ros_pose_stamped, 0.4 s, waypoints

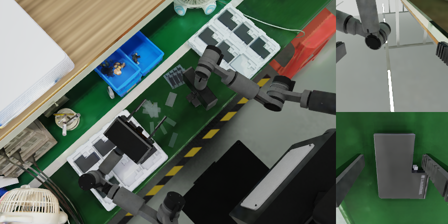R 434 -127 41, -1 -5 -100, 99 -15 0, 55. L 477 74 256, 7 -96 26, 99 9 7, 86. Camera 268 208 1187, 18 -17 -97, -70 -72 0
right_pose: {position: {x: 0.4342, y: -0.1267, z: 0.0408}, orientation: {x: 0.757, y: 0.653, z: -0.021, w: 0.015}}
right_gripper: {position: 0.0553}
left_pose: {position: {x: 0.4767, y: 0.0745, z: 0.2558}, orientation: {x: 0.430, y: 0.430, z: -0.521, w: 0.599}}
left_gripper: {position: 0.0864}

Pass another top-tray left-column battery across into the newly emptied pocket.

right_pose: {position: {x: 0.4345, y: -0.1265, z: 0.0481}, orientation: {x: 0.758, y: 0.652, z: -0.020, w: 0.016}}
right_gripper: {position: 0.0552}
left_pose: {position: {x: 0.4767, y: 0.0745, z: 0.2558}, orientation: {x: 0.429, y: 0.430, z: -0.522, w: 0.599}}
left_gripper: {position: 0.0862}
